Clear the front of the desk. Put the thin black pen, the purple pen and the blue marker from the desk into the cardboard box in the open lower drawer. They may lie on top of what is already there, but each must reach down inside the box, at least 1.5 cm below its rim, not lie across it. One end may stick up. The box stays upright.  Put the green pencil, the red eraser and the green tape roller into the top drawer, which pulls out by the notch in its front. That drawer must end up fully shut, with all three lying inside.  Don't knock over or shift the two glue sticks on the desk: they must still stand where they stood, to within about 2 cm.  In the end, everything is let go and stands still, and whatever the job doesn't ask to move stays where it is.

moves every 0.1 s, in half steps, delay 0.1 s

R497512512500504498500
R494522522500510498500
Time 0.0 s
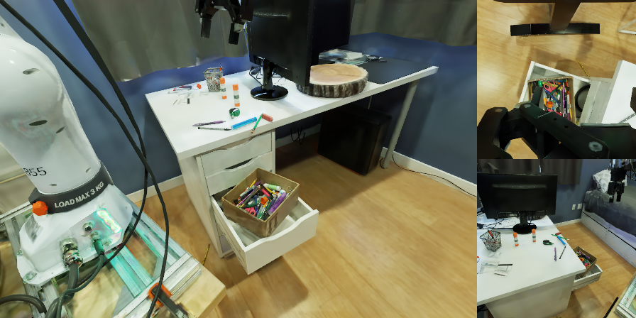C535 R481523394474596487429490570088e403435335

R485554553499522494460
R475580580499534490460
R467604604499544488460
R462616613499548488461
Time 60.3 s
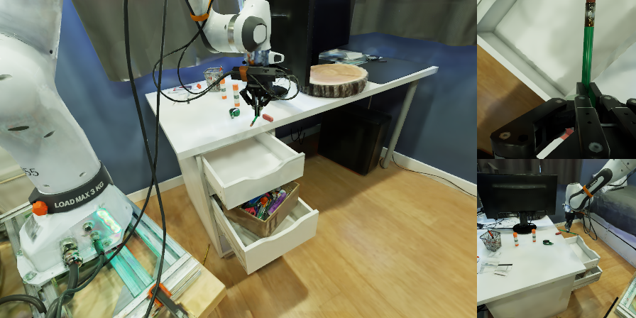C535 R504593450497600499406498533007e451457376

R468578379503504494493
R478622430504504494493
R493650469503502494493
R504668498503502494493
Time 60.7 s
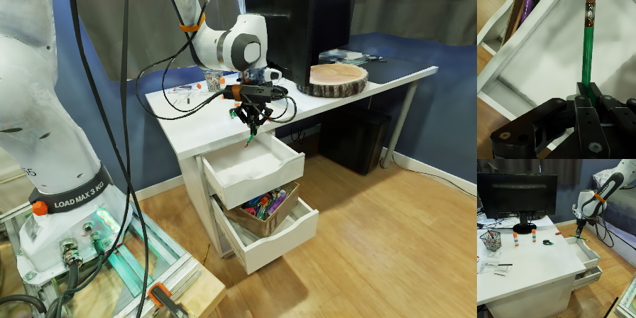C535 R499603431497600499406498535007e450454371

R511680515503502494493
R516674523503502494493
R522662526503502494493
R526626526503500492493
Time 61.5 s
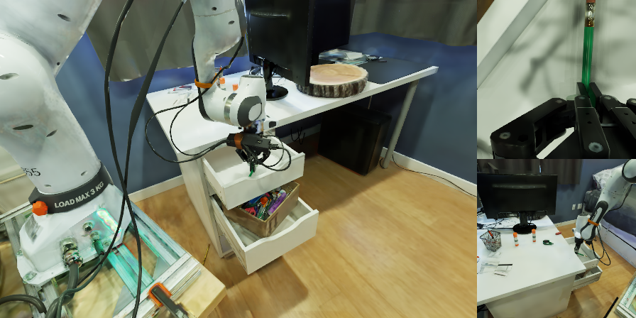C535 R497640429496600499407496536007e464477384

R523514518503500490493
R519512516501500492514
R517512513501500492514
R517512513501500492513
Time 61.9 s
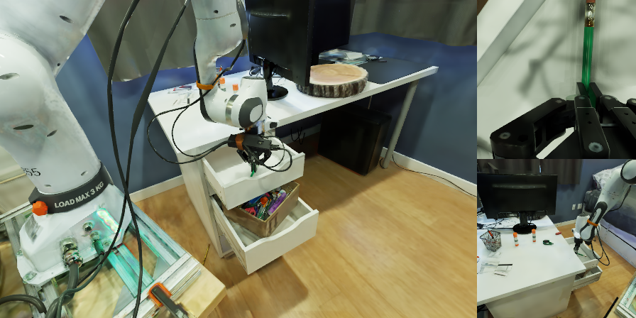C535 R498641430496600499407497536012e465479385

R517512511501500492505
R513512511503500494500
R507510509
R504506504
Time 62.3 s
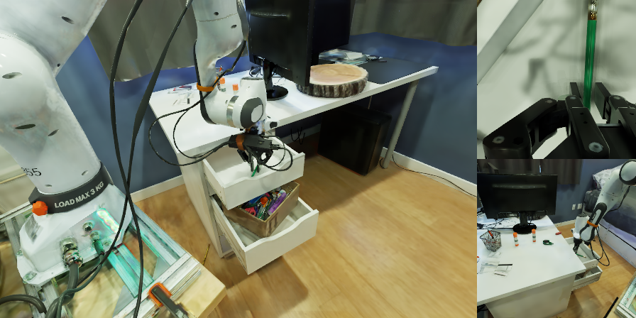C535 R499642431499600500406499535022e464480386

hold
hold
R500496500
R500496500
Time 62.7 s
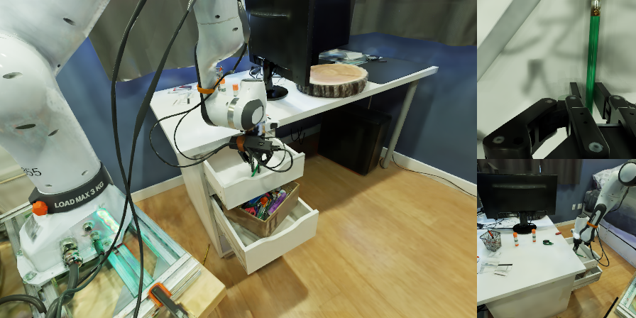C535 R500642432500600500407500536022e465481386

R498496498
R498496498
R498496498
R498496498
R498496498
R498496498
R498496498
R498496498
R498496498
R498496498
R498496498
R498496498
R498496498
R498498498
R496498498
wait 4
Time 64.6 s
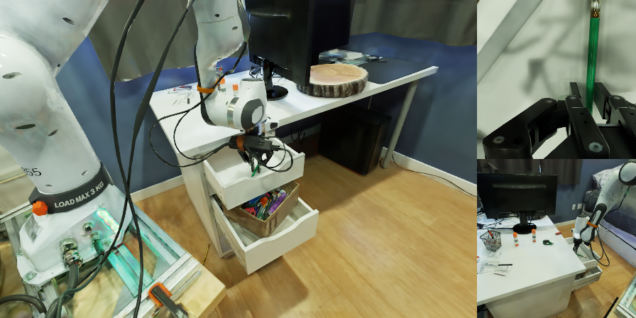C535 R500642432500600500407500536022e464480386

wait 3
R502482500
R502464500
R500414500498496500500
R498372498498492500500
R498334500496474500520
R500312500496458502520
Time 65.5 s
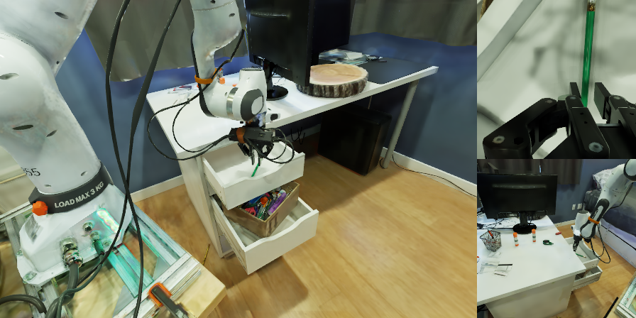C535 R501632434500600502406500533023e462473382

R503308514496442502517
R508314527496432502508
R519346562496420502500
R528376593498412504500
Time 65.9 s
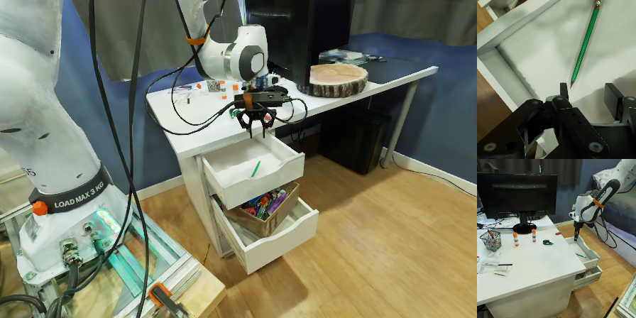C535 R503604437501600501400501504042e454458372

R543428632498420504500
R557470659499430506500
R562508664499440508500
R566538664499442508500
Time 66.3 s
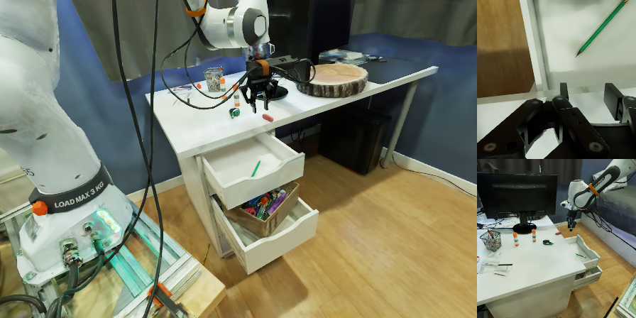C535 R508587453503600500407503464042e452456372

R555554627499454506500
R544560592499466506500
R531550555497480506500
R521534534498490504500
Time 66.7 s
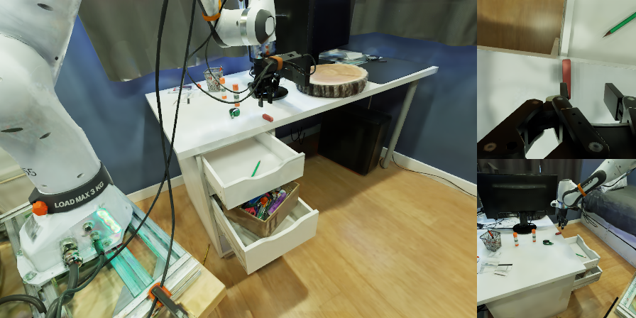C535 R514591469501600501418501443042e459467379

R514520523
R508512521
R504510518
R505512516
